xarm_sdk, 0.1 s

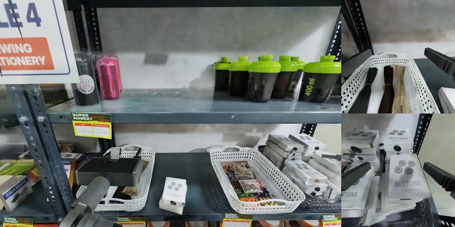R 610 -641 170, 87 0 -49, 0 -100 0, 92. L 611 169 198, 99 -4 -14, -4 -100 0, 92. Base. Camera 129 0 516, 94 0 -33, 0 -100 -1
right.set_servo_cartesian([609.6, -640.6, 169.5, -179.6, -60.7, -0.6])
right.set_gripper_position(850)
left.set_servo_cartesian([610.7, 168.9, 197.7, 178.6, -81.7, -0.9])
left.set_gripper_position(850)
base.move(0.0, 0.0, 0.0)

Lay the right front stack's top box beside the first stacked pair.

right.set_servo_cartesian([612.1, -642.2, 168.3, -179.6, -60.7, -0.6])
left.set_servo_cartesian([610.7, 168.8, 197.7, 178.6, -81.7, -0.9])
